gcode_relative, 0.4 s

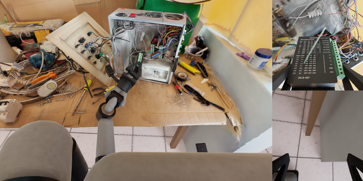R 297 -273 -253, 73 -15 -67, 0 -98 22, 89. L 560 55 119, 83 -49 28, -45 -27 85, 70. Base. Camera 63 59 497, 68 0 -73, 1 -100 1

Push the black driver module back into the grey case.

T2 G91 G1 X36.5 Y-6.7 Z-8.2 A0.1 B0.3 C0.0 S50.3
